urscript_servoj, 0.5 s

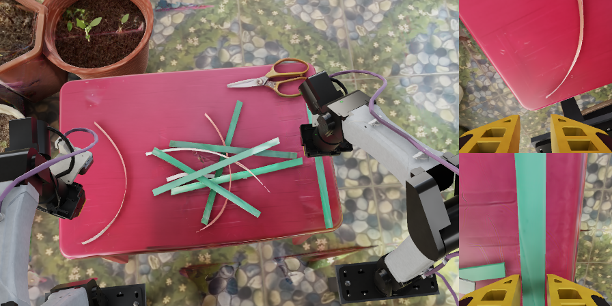R joints 21 101 64 -50 0 21, 294 -198 44, 6 2 -100, -1 -100 -2, 15. L joints 5 75 60 -75 0 29, 201 326 132, 0 0 -100, -42 -91 0, 18. Camera 0 27 1013, 30 -3 -95, -9 -100 0
servoj([0.3638, 1.7598, 1.1170, -0.8701, 0.0019, 0.3715]) # right
rq_move(214) # right
servoj([0.0793, 1.3053, 1.0461, -1.3139, -0.0006, 0.5119]) # left
rq_move(205) # left

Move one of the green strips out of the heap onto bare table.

servoj([0.3461, 1.7837, 1.0559, -0.7506, 0.0277, 0.3388]) # right
rq_move(255) # right
